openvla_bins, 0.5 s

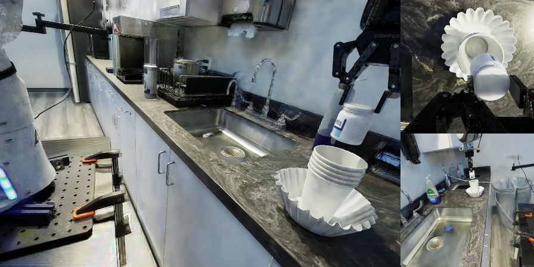R 275 -51 331, -12 91 39, -62 -37 69, 47. Camera 300, 11 -91 -40

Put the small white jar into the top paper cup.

127 136 126 129 128 127 132
